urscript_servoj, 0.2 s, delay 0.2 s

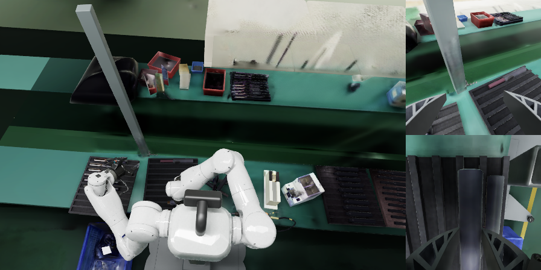R joints 3 -108 -42 -94 -67 -45 16, 202 130 73, 0 0 -100, -100 -8 0, 26. L joints 103 -74 -140 -112 15 37 -82, 363 412 235, 76 -31 -57, -37 -93 1, 90. Camera -154 2 1423, 52 2 -85, 7 -100 2
servoj([0.0576, -1.8882, -0.7381, -1.6351, -1.1609, -0.7866, 0.2736]) # right
rq_move(181) # right
servoj([1.7945, -1.2884, -2.4520, -1.9593, 0.2604, 0.6393, -1.4266]) # left
rq_move(0) # left

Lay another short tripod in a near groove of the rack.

servoj([0.0369, -1.8977, -0.7428, -1.6151, -1.1684, -0.7889, 0.2753]) # right
rq_move(255) # right
